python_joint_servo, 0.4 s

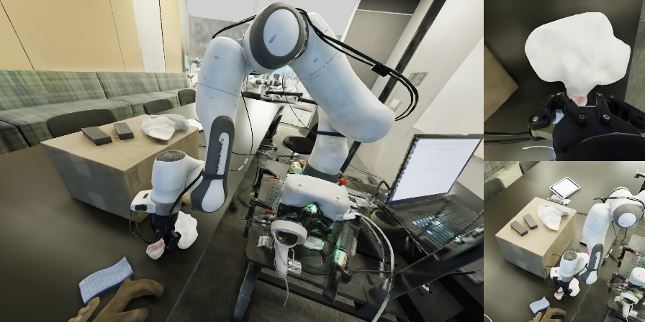R joints 19 52 10 -118 -20 178 -26, 467 335 29, 6 18 -98, -95 32 0, 54. Camera 196 563 595, 17 -83 -53, -95 -29 15
arm.servo_j([0.332, 0.911, 0.181, -2.056, -0.356, 3.115, -0.458])
arm.gripper.move(0.054)

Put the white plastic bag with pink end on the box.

arm.servo_j([0.309, 0.716, 0.224, -2.166, -0.299, 3.051, -0.358])
arm.gripper.move(0.014)
